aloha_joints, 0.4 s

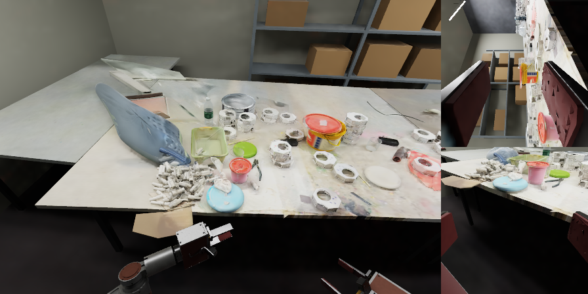R joints 61 -62 -86 -99 120 34 -103, 315 -345 157, 77 58 -25, 60 -80 1, 84. L joints -85 -83 139 -91 67 -17 23, 420 -27 202, 43 -90 -1, -1 1 -100, 36. Torso joints 112. Base. Camera 57 -1 838, 78 0 -62, 1 -100 1
[-1.481, -1.455, 2.427, -1.593, 1.168, -0.288, 0.408, 0.43, 1.058, -1.089, -1.505, -1.735, 2.090, 0.601, -1.805, 1.00, 0.112, 0.000, 0.000, 0.000]

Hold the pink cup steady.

[-1.481, -1.455, 2.427, -1.593, 1.168, -0.288, 0.408, 0.41, 1.058, -1.089, -1.505, -1.736, 2.089, 0.601, -1.805, 1.00, 0.112, 0.020, 0.000, 0.014]
